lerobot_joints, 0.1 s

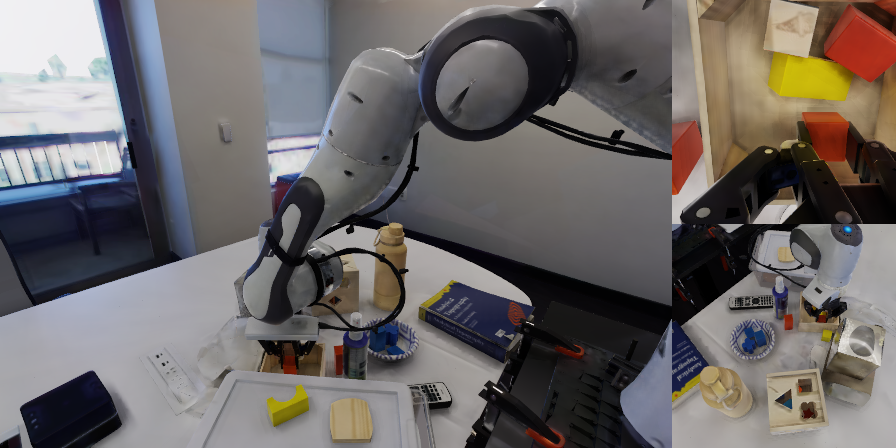R joints 29 60 -14 -99 27 155 47, 608 147 37, 0 0 -100, 78 63 0, 29. Camera 153 514 590, 61 -71 -36, -76 -65 -1
{"j1.pos": 29.0, "j2.pos": 59.7, "j3.pos": -14.3, "j4.pos": -98.6, "j5.pos": 26.8, "j6.pos": 154.8, "j7.pos": 46.5, "grip.pos": 33}

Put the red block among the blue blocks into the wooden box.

{"j1.pos": 29.0, "j2.pos": 59.7, "j3.pos": -14.3, "j4.pos": -98.6, "j5.pos": 26.8, "j6.pos": 154.8, "j7.pos": 46.5, "grip.pos": 45}
